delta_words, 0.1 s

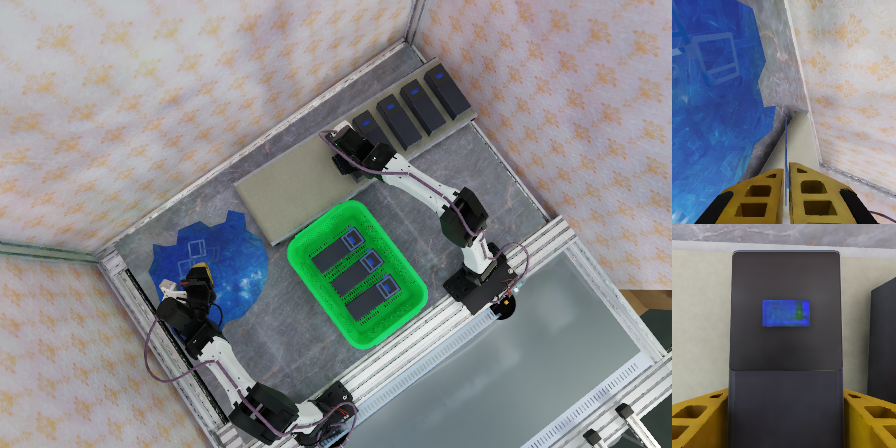R 39 1330 375, -25 90 35, 81 1 58, 55. L -359 1293 50, -5 52 85, -7 -86 51, 1. Camera 1424, 0 99 13, 100 0 0

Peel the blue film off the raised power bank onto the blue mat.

R right 4 up 4 away 7 tipaway 3 cw 2 tipleft 1 close 42 L left 21 down 42 near 13 tipnear 3 ccw 3 tipleft 1 close 1
